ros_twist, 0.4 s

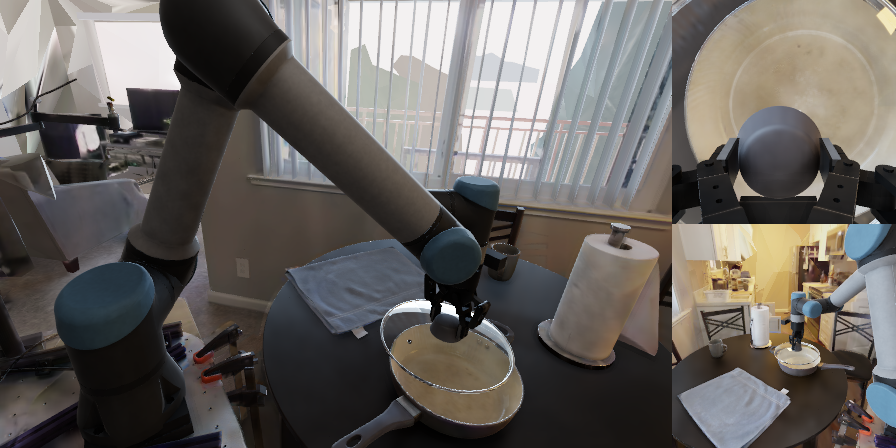R 556 -168 158, 0 0 -100, 4 -100 -1, 53. Camera 46 -497 613, 51 76 -40, 84 -55 3

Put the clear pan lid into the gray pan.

twist: {linear: {x: 0.000, y: -0.003, z: 0.000}, angular: {x: 0.00, y: 0.00, z: 0.00}}
gripper: {position: 0.013}
